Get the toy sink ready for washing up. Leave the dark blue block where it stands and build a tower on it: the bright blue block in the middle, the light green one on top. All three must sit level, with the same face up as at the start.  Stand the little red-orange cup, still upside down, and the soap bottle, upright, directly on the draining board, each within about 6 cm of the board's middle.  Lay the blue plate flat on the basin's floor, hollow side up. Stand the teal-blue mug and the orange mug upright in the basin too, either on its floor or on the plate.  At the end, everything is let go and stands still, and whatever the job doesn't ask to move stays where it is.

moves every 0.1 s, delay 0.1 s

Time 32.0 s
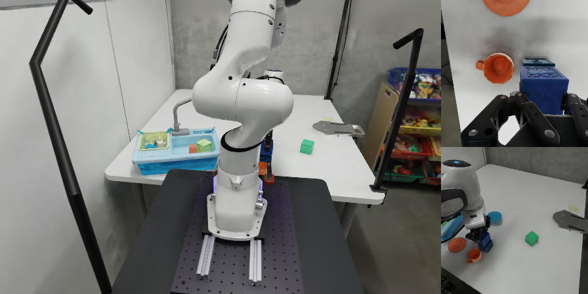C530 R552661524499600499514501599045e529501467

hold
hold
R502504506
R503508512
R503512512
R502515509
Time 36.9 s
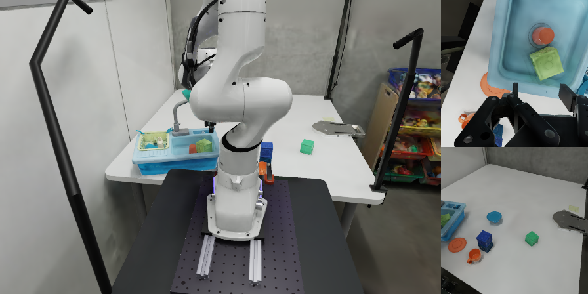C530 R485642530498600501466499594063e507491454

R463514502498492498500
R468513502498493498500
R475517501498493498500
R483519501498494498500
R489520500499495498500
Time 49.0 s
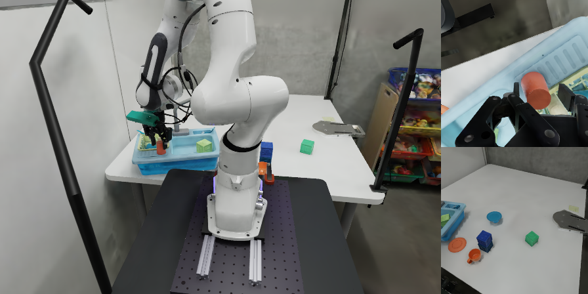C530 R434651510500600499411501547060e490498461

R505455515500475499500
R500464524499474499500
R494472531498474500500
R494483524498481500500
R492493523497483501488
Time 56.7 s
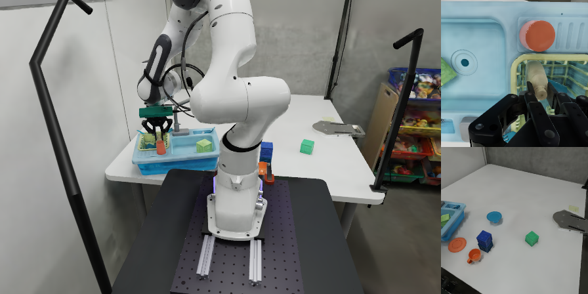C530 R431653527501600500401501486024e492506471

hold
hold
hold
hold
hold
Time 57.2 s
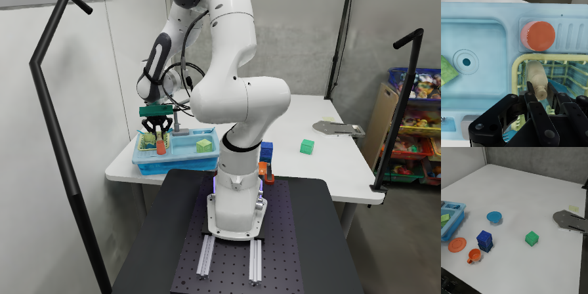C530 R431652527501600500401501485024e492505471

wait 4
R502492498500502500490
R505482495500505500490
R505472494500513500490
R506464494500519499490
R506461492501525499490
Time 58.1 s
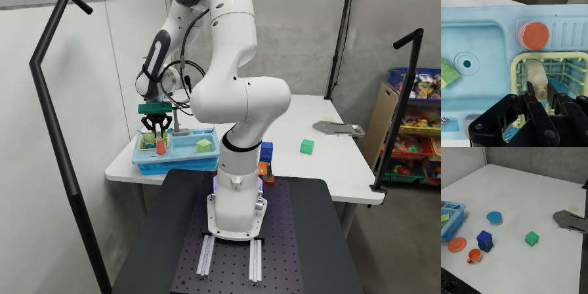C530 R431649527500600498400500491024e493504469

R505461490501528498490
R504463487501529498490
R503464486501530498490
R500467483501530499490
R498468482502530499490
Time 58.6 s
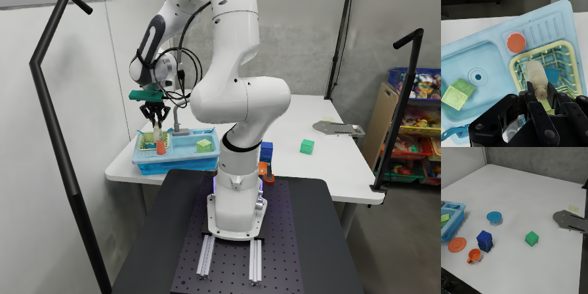C530 R430636526500600497403501524024e494497461

R493474480502530498490
R490478478501530498490
R487487476501530498490
R486495475501530499490
R488504475501531499490
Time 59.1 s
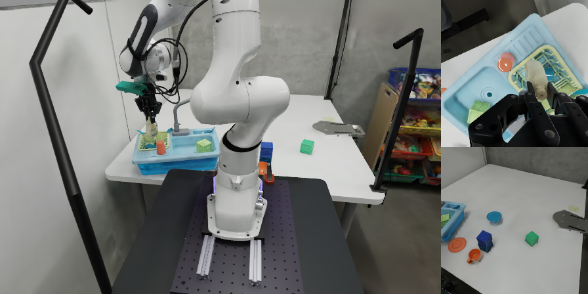C530 R424627520500600497417502556024e493493453

R490510475501531499490
R493514478502529499490
R494516482502526500490
R495516487503523500490
R497513493503516501490
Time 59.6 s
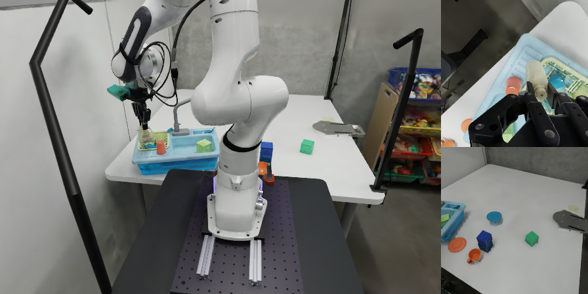C530 R419630511501600496440504580024e490493452

R499513497503514501490
R500513498503512501490
R500514498502512501490
R499514498502511501490
R499514498502511501490
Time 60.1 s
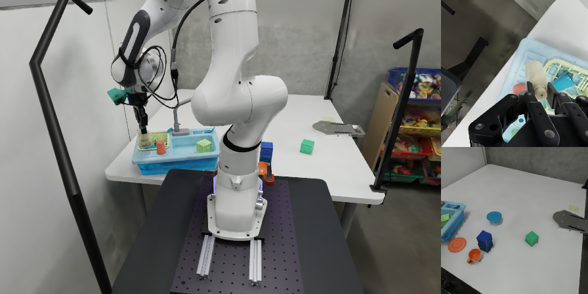C530 R419634508501600496453504588024e489493452

R498514498503511501490
R499513498503509501490
R499510499503507501490
R499507501503504501490
R499505502503503501490
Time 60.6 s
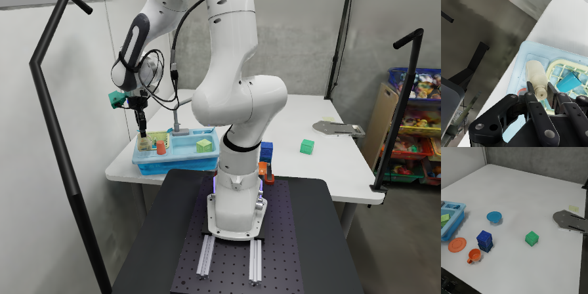C530 R419636507501600496461504592024e488494452

R500505503503503501490
R500505503503503500490
R500505502
R500503501
R500502501
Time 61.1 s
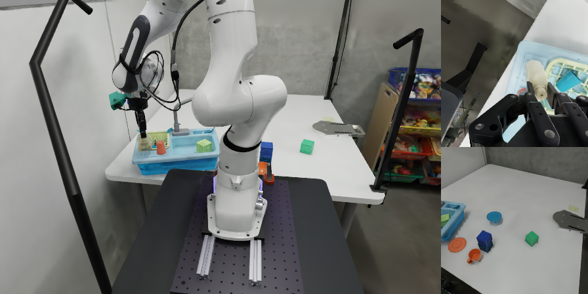C530 R419637507500600498463502593024e487494452

hold
hold
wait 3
R496503502
R493507504500499500490
R493510504
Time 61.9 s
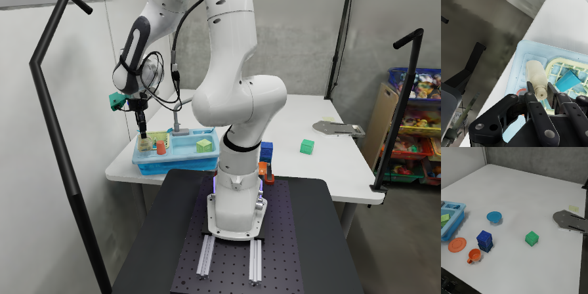C530 R419638507501600499463501593024e487495453

R493512504
R494511504
R496509503
R497507503
R497505503
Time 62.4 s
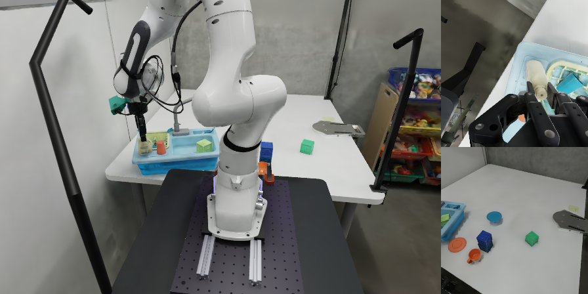C530 R418642507501600499462501593024e486496455

R497503503500500500524
R497502503500500500524
R497501503500500500524
R496500503500500501517
R497500502499500500507
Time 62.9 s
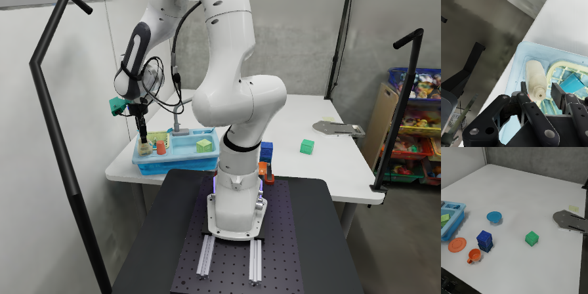C530 R418643507500600499462501593045e485497455

R498500501
R499501500
hold
hold
hold
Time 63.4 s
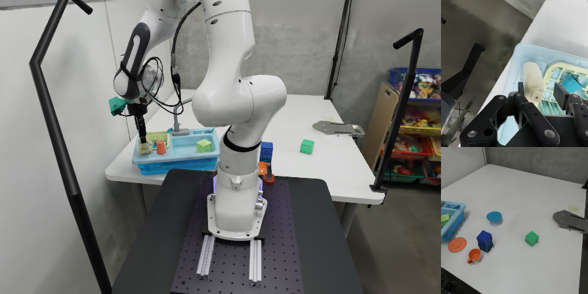C530 R417643508500600499462501593049e485497456

R501499499
R501498499
R509487493
R516475487500499500500
R525469497500496501500
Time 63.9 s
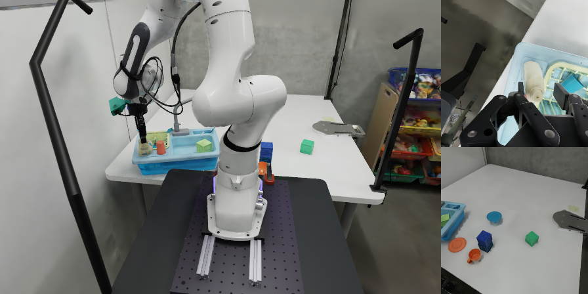C530 R418643508501600498463502593049e485497456

R534466508501494501500
R536471513501494500500
R541481517501494500500
R543491516500493500500
R543496515500493500500
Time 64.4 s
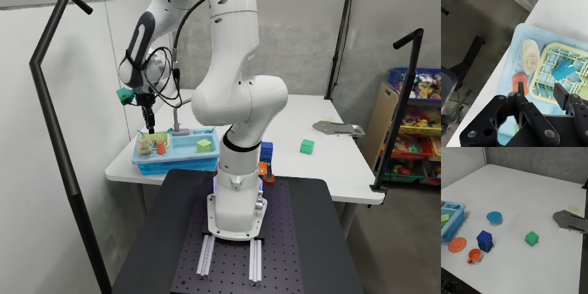C530 R425635513501600498459502591049e490493452

R546500515500493500500
R547502516501493501500
R547503515501493501500
R546504516502493501516
R545506516502493502516
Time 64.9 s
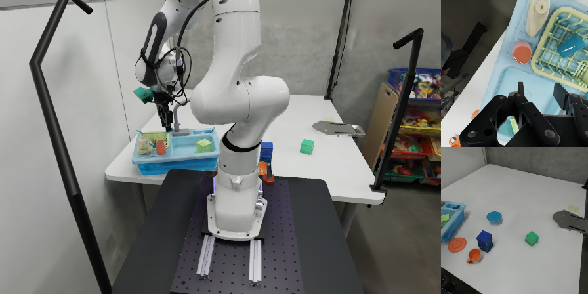C530 R443636521502600497451504587050e496492454

R544507516502493502514
R544510517502493502500
R543513517502493502500
R541516517502493502500
R540520517502492502500
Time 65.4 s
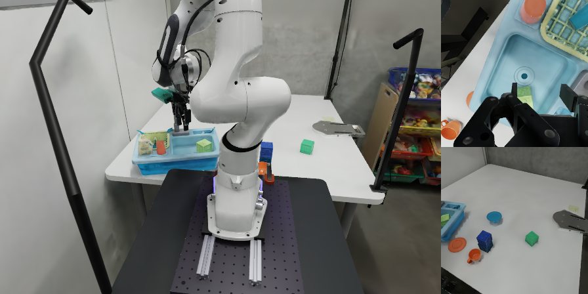C530 R459639528502600497445504583065e500493456

R539522517502492501500
R537522516502492501500
R527517513502494501500
R521517511502494501500
R516516510503495501500
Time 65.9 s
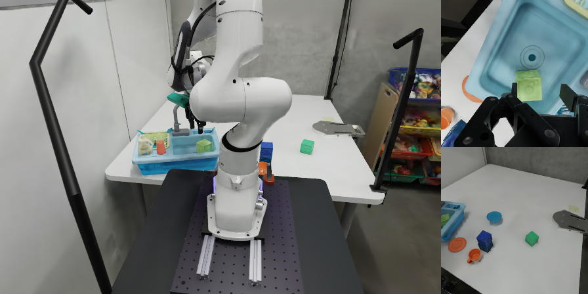C530 R473646533501600496440504580065e504496462

R513516509503495501500
R512516508502495500500
R511514507502496500500
R509512507502496501500
R508510507503496501500
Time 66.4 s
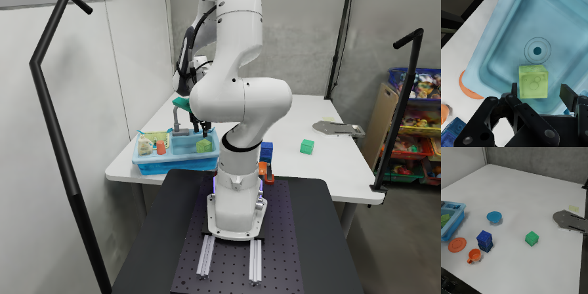C530 R477651534501600496437504578065e505498466

R509509507503496501500
R509509506503497501500
R508508506502497501500
R506506505502497500500
R504504505502497500500
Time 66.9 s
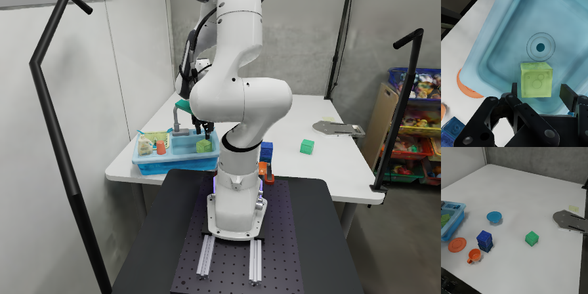C530 R479654535501600496436503577065e505500468

R502502505503498500500
R502501504503498501500
R502501504503498501500
R502501503502498501500
R503501502
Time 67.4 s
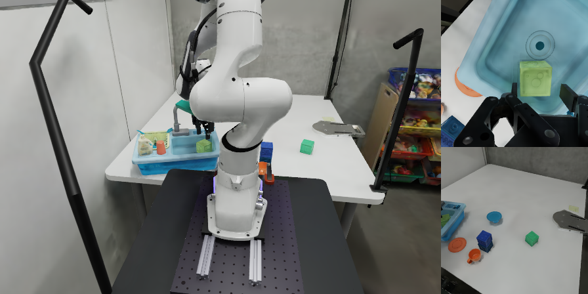C530 R480654536501600497435503576065e506500469

R502501500
hold
hold
R499500497
R499499498
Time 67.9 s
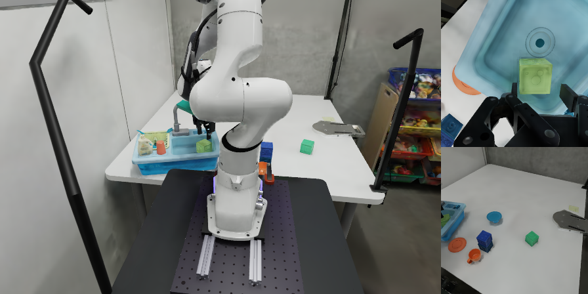C530 R480655537500600498434502575065e506501469

R499499498
R499499499
hold
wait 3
R497512499500499499500
R494523500500498499500
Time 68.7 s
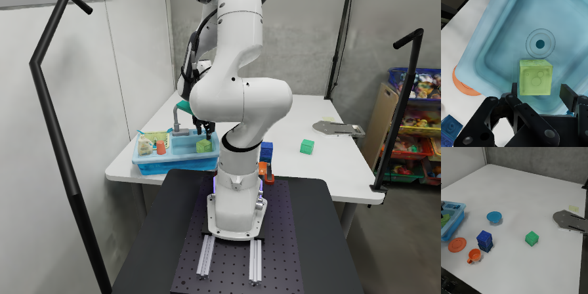C530 R480655536500600498434501575065e506501469

R493525500
R494530502
R497529505
R498527508
R499524510
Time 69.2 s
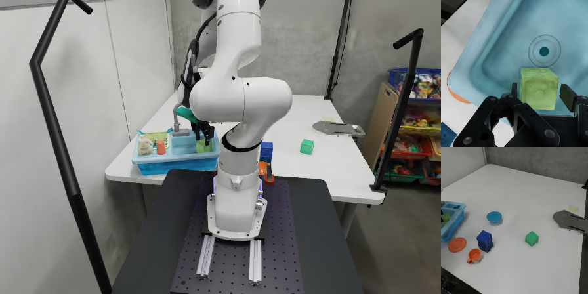C530 R479662534499600498431501573065e505505473

R499518510
R499515509
R500514508
R500514507
R500514506
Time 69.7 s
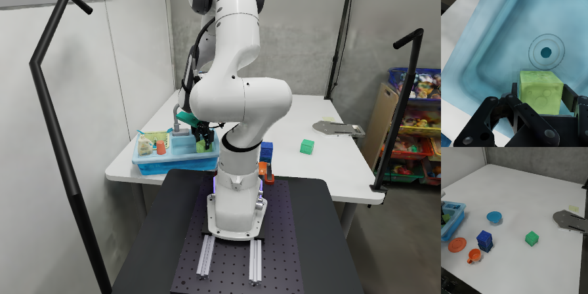C530 R478667535499600498431501573065e504508477

R500514505
R501512503
R501510504
R501507505
R501506506
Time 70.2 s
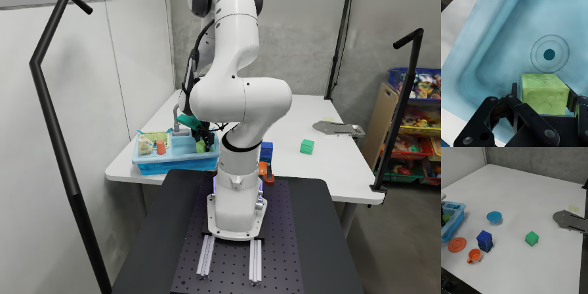C530 R479670534499600497431501573065e504510478

R500505506
R500505506
R500505506
R500504505
R500503504
R500502502
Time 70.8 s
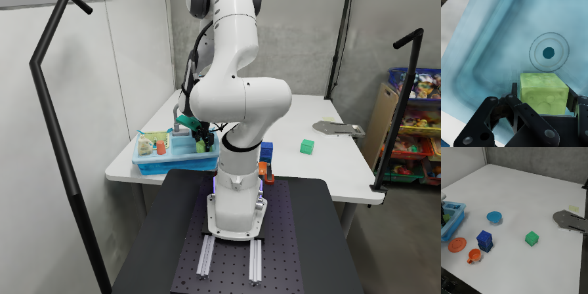C530 R479671535501600498432502574065e502511479

hold
hold
hold
R500499499500499501460
R500499499500499501460
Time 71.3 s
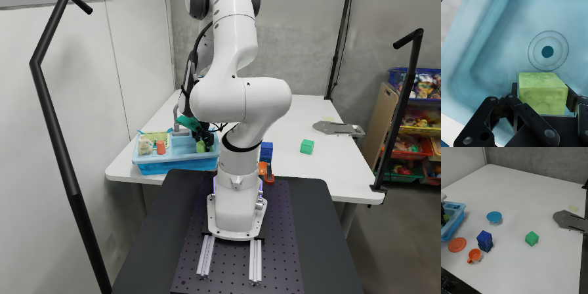C530 R479672536501600498433502574064e502511479

R500499499500499501460
R500499499500499501460
R500499499500499500460
R500499499500499500460
R500499499500499500460
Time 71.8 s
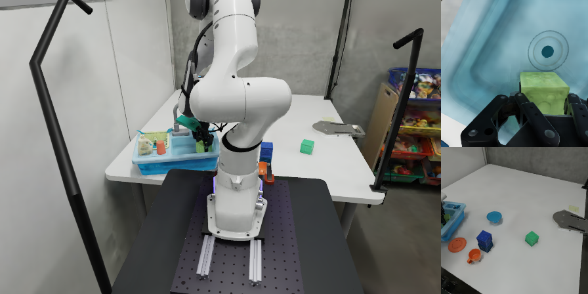C530 R479671536501600498432502574046e502511479

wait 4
R499491497
R497483495
R497484495
R499485495
R501488495
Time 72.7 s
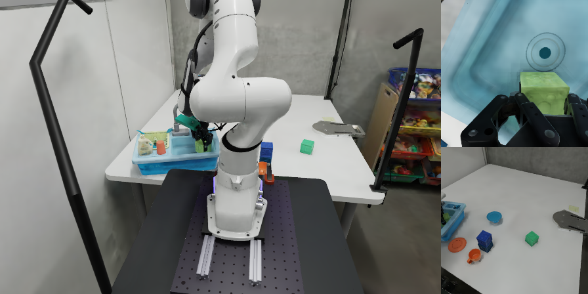C530 R478670536500600499432501573046e502510479

R502491495
R502493495
R502494495
R502494496
R501495497
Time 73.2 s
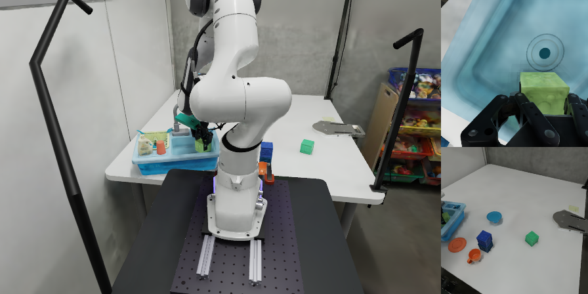C530 R478668535501600499431501573046e502509477

R500496498
hold
hold
hold
R500502501
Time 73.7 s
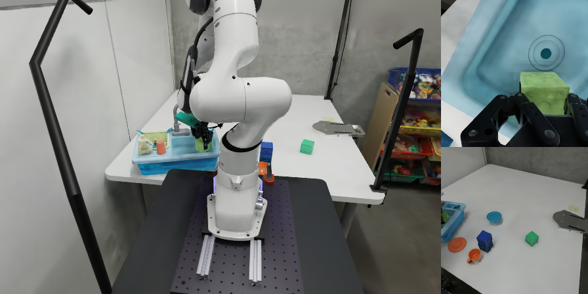C530 R478667535501600498432502573046e503508476

R500502501
R500502501
R500502501
R500502501
R500502501
R500502501
R500490493
R501479484
R503456484500498501490
R505436487500496500490
R523428491501491500490
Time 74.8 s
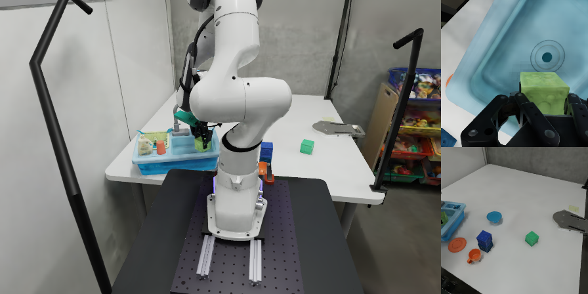C530 R477663532500600498431502573046e504504473

R539428492501487499490
R551445490501486499490
R554461490501487499490
R551474490501487500490
R547483491501488500490
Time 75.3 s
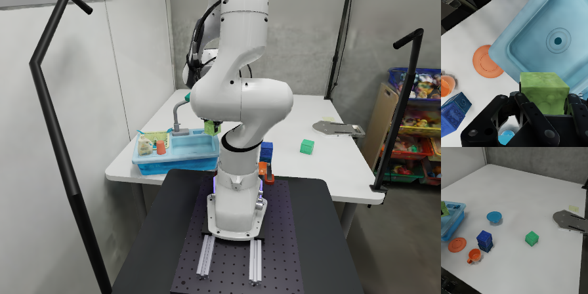C530 R492642531501600498421502562046e511492457

R546488493501488500490
R546489495501488500490
R533491497501491499490
R534492497501491499490
R536494497501491499490
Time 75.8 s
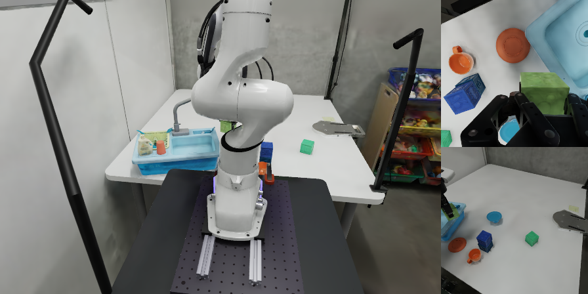C530 R508640529500600498413501550046e516489452

R544495496501489499490
R536495497501492499490
R538497497501492500490
R539498497501491500490
R545499497501490500490
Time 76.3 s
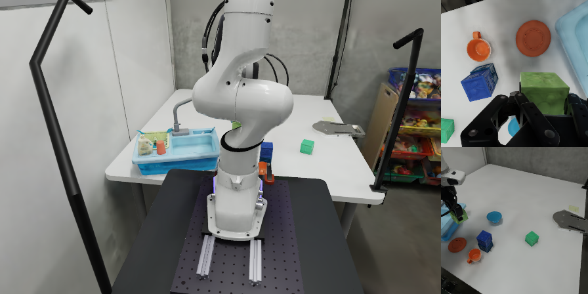C530 R522640528500600498408501539046e519489450

R537499498502492499490
R538503498502492499490
R538506498502491499490
R540509499502490499490
R535510501502492499490
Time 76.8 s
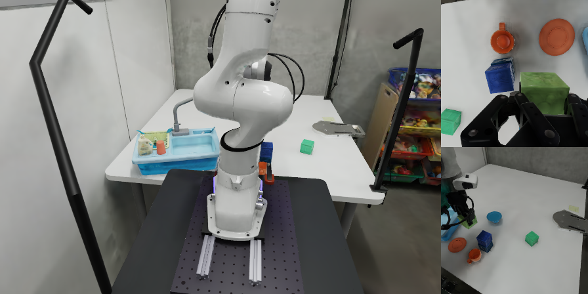C530 R536640525500600497404501528046e523489450

R531514502502492499490
R525516504502493499490
R522517505503493499490
R520516507503494499490
R518514507503495499490
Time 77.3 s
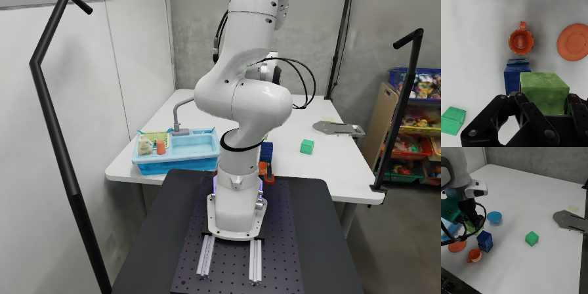C530 R545644522500600497402500520046e527491451

R516512508502496499490
R515510509502496498490
R515509509502496498490
R515509509503496498490
R515509509503497498490
